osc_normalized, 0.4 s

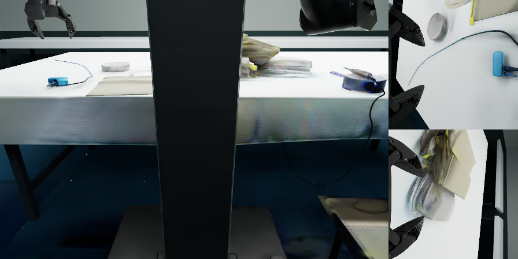R 370 -450 199, 75 30 -59, 36 -93 -2, 92. L 384 543 149, 54 13 -83, -24 97 0, 92. Camera -655 -7 223, 92 2 -40, 2 -100 0

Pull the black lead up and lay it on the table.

done
